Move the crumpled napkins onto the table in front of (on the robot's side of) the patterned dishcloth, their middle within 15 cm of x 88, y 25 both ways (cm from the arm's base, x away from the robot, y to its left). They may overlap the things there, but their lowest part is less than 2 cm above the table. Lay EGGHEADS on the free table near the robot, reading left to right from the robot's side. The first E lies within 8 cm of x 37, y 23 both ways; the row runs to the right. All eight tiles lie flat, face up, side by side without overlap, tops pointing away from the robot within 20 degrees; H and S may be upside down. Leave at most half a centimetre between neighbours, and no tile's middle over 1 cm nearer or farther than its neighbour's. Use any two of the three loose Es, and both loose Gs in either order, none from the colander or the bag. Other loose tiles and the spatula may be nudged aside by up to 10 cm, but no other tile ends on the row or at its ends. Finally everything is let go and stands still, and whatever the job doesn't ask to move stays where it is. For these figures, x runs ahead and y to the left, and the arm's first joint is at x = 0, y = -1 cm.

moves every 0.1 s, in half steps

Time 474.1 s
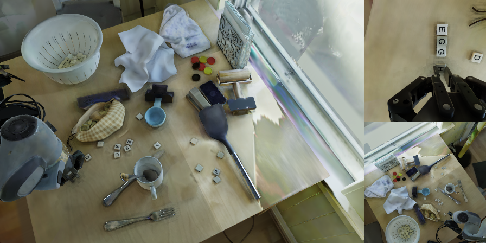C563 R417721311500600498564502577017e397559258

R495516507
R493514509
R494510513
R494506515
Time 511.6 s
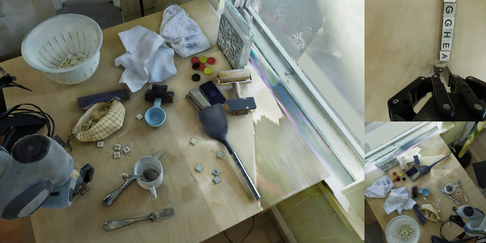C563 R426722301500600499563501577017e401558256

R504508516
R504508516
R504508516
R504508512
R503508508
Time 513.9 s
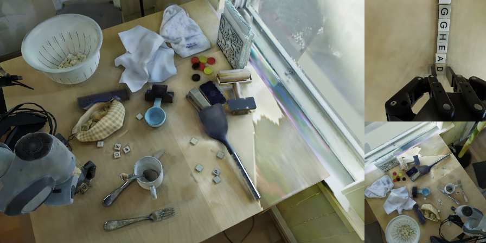C563 R426723303500600500564500577027e401559258

hold
hold
hold
R502488500
R502474500
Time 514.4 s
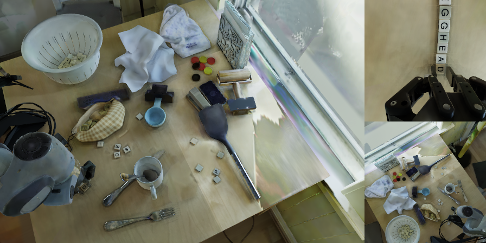C563 R426722303501600500564500577027e401559257

R511454509500488500500
R519440520500476502500
R544438547498450502500
R568440572498428502500
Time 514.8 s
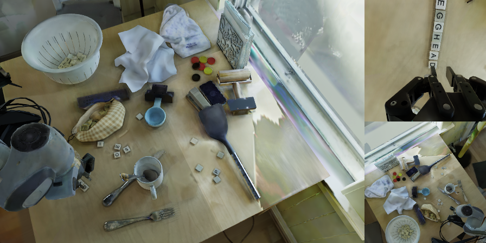C563 R428716306501600500556499583027e400556252

R593454597498410502500
R611468609498400500500
R618486614496394501500
R616506616496390499500
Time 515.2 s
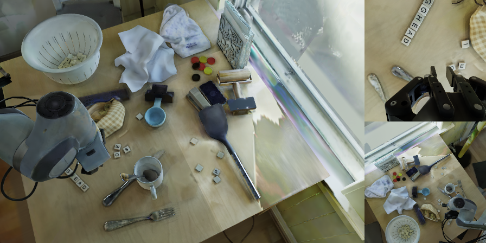C563 R441706320500600502514498599027e404555251

R600530606494394499500
R587548596494400499500
R562566573494420501500
R543574553494438501500
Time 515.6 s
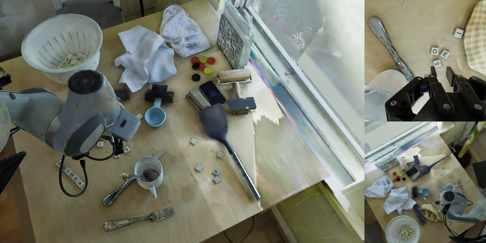C563 R453707333501600502466498594027e411562258

R526568533494458501500
R517558520494472503500
R512542515496484502500
R511530511498488502500
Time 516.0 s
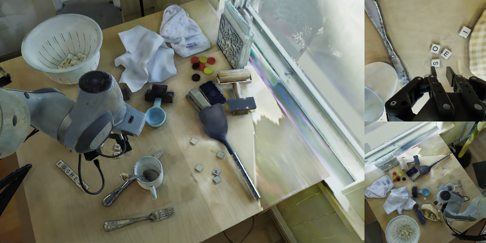C563 R456713336501600501452499588027e414567263

R511522509498492500500
R509520507498492500500
R509520507498492500500
R509520505498494500500
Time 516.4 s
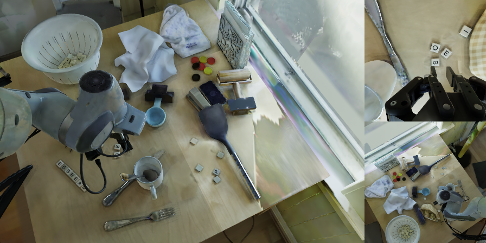C563 R456714337501600501451500587027e415567264

R509520505
R506516503
R504510501
hold
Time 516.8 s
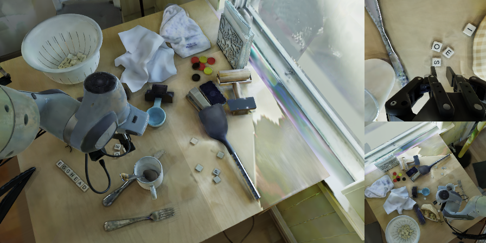C563 R457717337500600500449500586027e416569265

hold
R498494500
R498494498
R498496498
R498496496
R498496496
R498496496
R498496496
R498496496
R497508492
R496518488
R494520489
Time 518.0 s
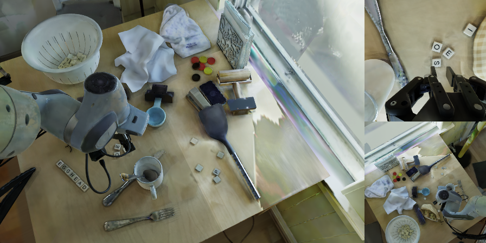C563 R457717337500600500449500586027e417570265

R497524492
R500528498
R502530502
R502534504
